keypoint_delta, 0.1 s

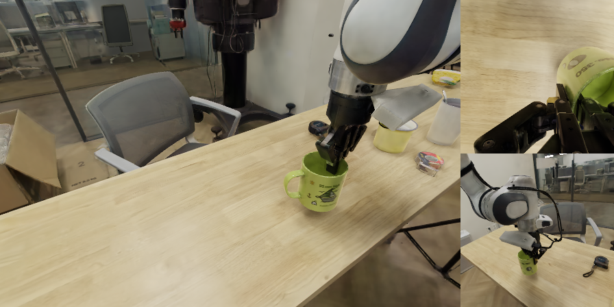R 208 308 375, 1 100 -2, -82 0 -58, 6. Camera 415, -2 58 82, 100 4 0

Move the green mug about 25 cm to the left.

R482510484492501500501501507
